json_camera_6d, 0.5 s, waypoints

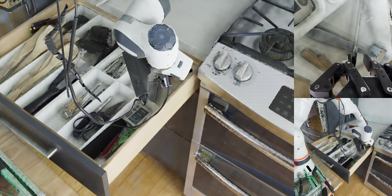R 45 -76 1285, 2 21 98, -30 -93 21, 33. Camera 827, 0 -64 -76
{"arm": {"position": [0.045, -0.076, 1.285], "rotation": [-0.954, 0.298, -0.042, -0.300, -0.931, 0.206], "gripper": 0.033}}

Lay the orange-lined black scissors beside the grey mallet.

{"arm": {"position": [0.044, -0.078, 1.279], "rotation": [-0.954, 0.299, -0.041, -0.300, -0.931, 0.207], "gripper": 0.062}}
